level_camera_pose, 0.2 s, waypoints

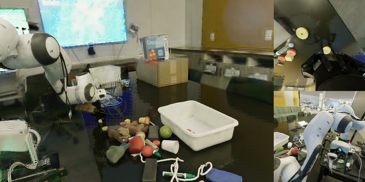R -267 511 1065, 14 95 28, -89 0 45, 34. Camera 528, -2 30 95, 100 7 0
R433628516514595528411500545034

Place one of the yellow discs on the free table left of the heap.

R433628516514595528411500545052
